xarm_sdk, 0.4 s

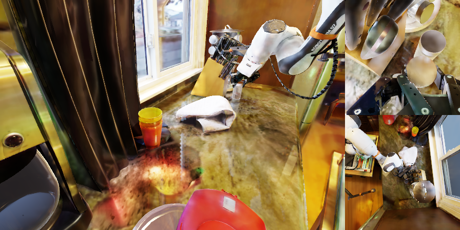R 551 -252 90, 44 -42 -80, -68 -73 1, 45. Camera 207 594 376, 61 -63 -48, -72 -69 -1
arm.set_servo_cartesian([551.2, -252.3, 89.7, 179.4, -37.3, -42.8])
arm.set_gripper_position(434)

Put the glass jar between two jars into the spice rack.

arm.set_servo_cartesian([496.8, -259.4, 146.4, 186.6, -34.4, -59.0])
arm.set_gripper_position(46)
